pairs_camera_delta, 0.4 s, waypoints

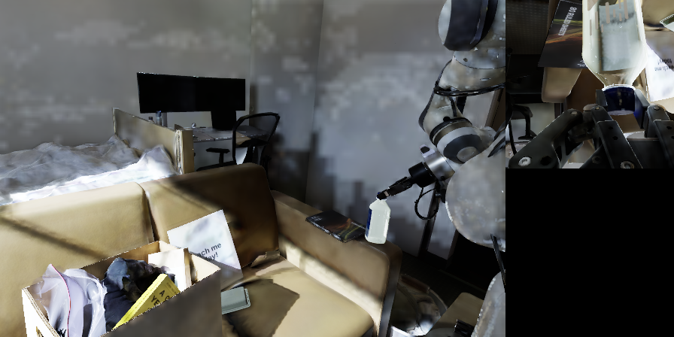R 454 93 932, -64 53 56, -60 12 -79, 30. Camera 445, 2 -96 -28

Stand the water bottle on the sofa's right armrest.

position x=+5 y=-1 z=+2 rotation rx=+0.6 ry=+0.8 rz=-0.2 grip=-30
